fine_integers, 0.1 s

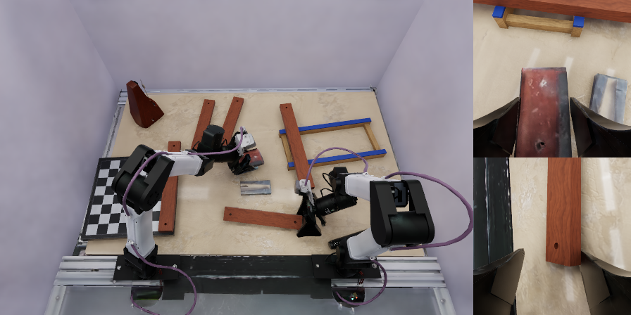R 132 -177 34, -14 84 -53, 90 -10 -41, 74. L 368 -18 59, 29 -84 -45, -95 -30 -4, 63. Camera -159 -1 963, 51 2 -86, 0 -100 -3
13168,-17696,3417,-17728,-12570,-5199,7377,36765,-1812,5890,18147,-13561,11471,6250

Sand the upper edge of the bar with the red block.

16422,-15573,6157,-18896,-13468,-6855,8003,36756,-1941,6125,18014,-13562,11591,2157
